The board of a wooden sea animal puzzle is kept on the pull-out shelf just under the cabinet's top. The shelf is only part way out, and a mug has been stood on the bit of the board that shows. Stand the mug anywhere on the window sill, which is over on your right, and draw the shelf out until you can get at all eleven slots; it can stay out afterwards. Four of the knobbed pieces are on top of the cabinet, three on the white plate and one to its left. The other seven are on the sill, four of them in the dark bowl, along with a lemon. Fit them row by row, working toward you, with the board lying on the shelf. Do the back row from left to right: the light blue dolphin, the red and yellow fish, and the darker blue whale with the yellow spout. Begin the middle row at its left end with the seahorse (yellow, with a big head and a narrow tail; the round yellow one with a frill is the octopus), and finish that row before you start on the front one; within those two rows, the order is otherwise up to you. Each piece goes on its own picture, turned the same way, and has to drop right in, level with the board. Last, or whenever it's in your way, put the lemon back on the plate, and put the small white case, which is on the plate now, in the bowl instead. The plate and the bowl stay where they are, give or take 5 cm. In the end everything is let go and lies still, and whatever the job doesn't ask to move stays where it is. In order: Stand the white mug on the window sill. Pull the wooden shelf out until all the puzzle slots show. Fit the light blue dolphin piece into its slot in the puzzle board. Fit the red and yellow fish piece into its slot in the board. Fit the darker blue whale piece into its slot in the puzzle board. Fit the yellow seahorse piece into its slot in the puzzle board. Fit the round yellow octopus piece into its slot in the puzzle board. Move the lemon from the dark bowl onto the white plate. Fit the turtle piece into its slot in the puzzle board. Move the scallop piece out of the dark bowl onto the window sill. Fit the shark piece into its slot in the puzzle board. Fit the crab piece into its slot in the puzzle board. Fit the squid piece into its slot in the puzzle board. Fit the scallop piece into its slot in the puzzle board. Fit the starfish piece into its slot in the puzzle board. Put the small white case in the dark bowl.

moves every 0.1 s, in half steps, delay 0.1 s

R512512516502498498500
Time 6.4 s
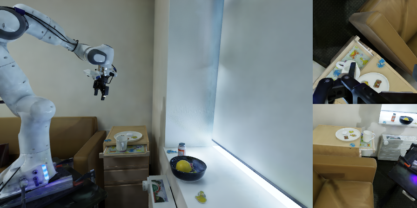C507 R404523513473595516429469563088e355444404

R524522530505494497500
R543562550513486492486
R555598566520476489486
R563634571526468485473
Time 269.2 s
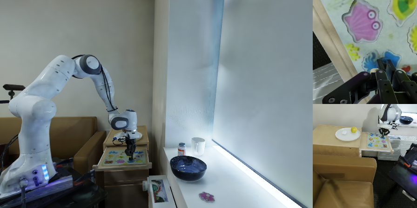C507 R457630508498600500535501594019e400473474

R498500500500500502508
hold
hold
hold
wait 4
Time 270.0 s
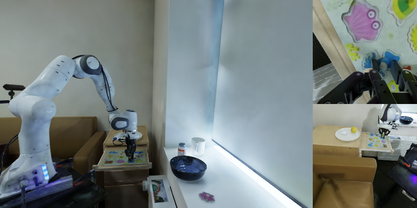C507 R457631508498600500535501594027e400473474

R500474500
R502452498
R524418471500508500500
R547390440500516498500
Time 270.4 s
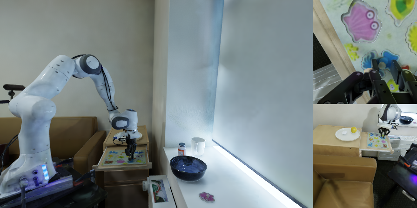C507 R458629509497600500535501594027e400472473

R565370408498526498500
R570362389498532500500
R572370377498536500500
R572384373498540500500
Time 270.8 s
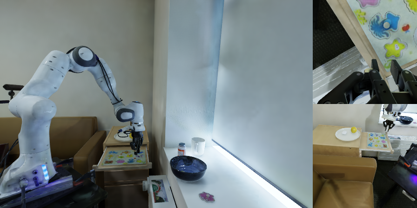C507 R471613497498600500547501588027e398464465

R577406367498542500500
R581426364500546500500
R590444363500548500500
R600454364498548500500
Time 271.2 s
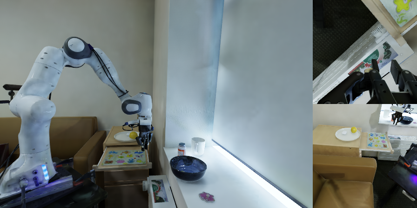C507 R485599477499600501565500576027e399458455

R607464365498550500500
R613472368498550500500
R619484369496552499500
R623494370496552499500
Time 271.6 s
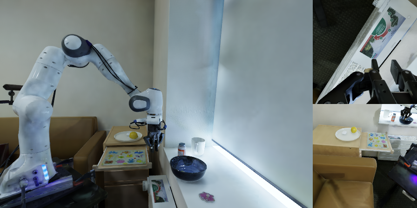C507 R500592455499600501582500557027e404459449

R627500370496552499500
R631504369496552499500
R633504367496550499500
R635504367496548501500
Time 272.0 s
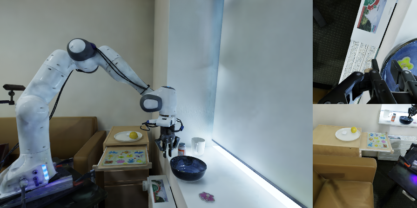C507 R517590434500600502594500534027e415466446

R635508367496546501500
R638512366496544499500
R637526370496540499500
R637536374496538499500
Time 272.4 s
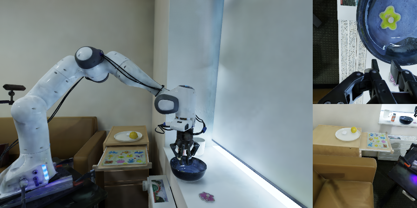C507 R537589410500600502600500508027e429480439

R619560397496532499500
R602578421496526499500
R572584460496516499500
R550580487496510499500
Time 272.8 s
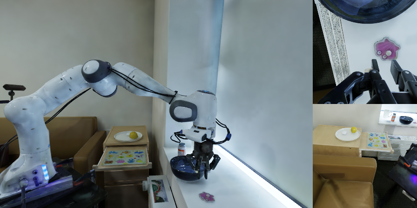C507 R549597394500600501600500493027e439495430

R534552505
R525526511
R521506509
R517496506
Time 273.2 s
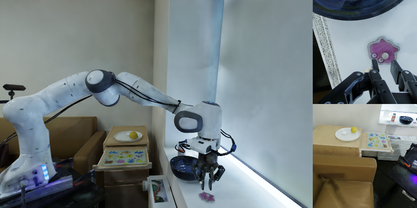C507 R551604394499600499600501492027e442503427

R514496504
R510498501
R508502501
R506504501
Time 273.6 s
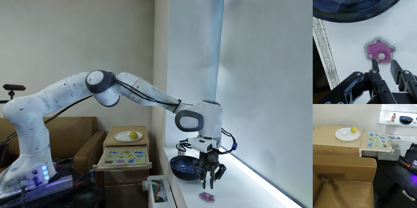C507 R553603394500600499600500491027e442504427

R504504501
hold
hold
hold
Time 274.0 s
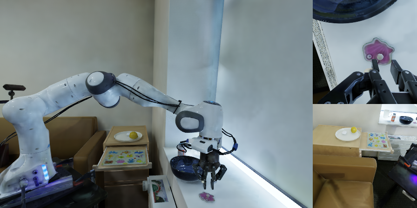C507 R553604394500600499600500491027e442505427

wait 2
R498510500502500498500
R498520500
R496530499501500496500
R498538498
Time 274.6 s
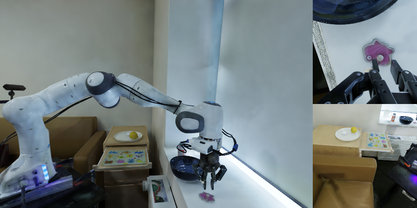C507 R553605395500600500600500490027e442505427

R501538496499498494500
R501534496499498494500
R501528496
R501522494
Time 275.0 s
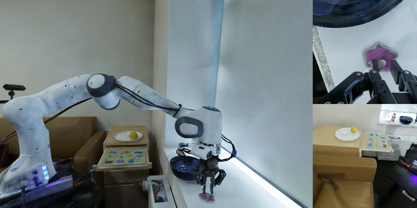C507 R553609395501600501599499490027e443507427

R501518496
R503514494
R503510496
R503508494
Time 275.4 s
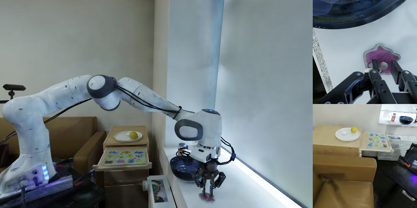C507 R553612395501600501599499489027e443509426

R503506496
R503506496
R503506496
R503504494
R501504496498496498473
